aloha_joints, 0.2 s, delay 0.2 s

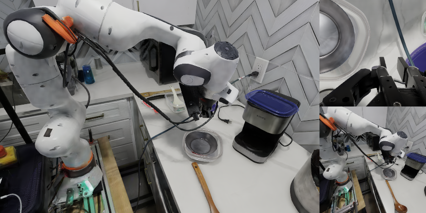R joints -21 -4 -2 -121 29 117 -20, 533 -125 149, 19 37 -91, 25 88 41, 24. Camera 119 -564 582, 36 74 -57, 90 -44 -2
[-0.366, -0.068, -0.039, -2.111, 0.500, 2.045, -0.357, 0.27]

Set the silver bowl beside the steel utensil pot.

[-0.448, -0.069, -0.152, -2.135, 0.590, 1.947, -0.504, 0.25]
